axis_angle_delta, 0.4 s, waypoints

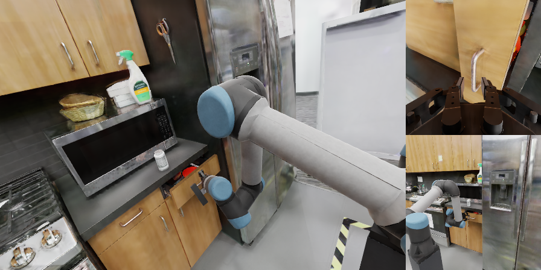R 650 157 -77, 82 -27 -50, 54 10 83, 30. Camera 25 504 483, 78 -49 -40, -60 -78 -20

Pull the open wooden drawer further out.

position: 3.2 -1.0 -1.8; rotation: -0.18 -0.31 -0.93 0.1
